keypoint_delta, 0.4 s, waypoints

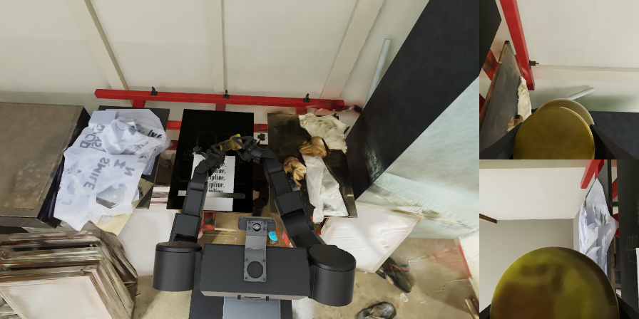R 6 1067 718, -87 1 49, 0 100 -1, 66. L -45 1072 702, 56 0 83, 1 -100 0, 48. Camera 1238, 2 86 51, 100 -2 0

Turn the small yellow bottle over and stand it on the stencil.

R500500500500466500500534500 L500499500500518500500483500
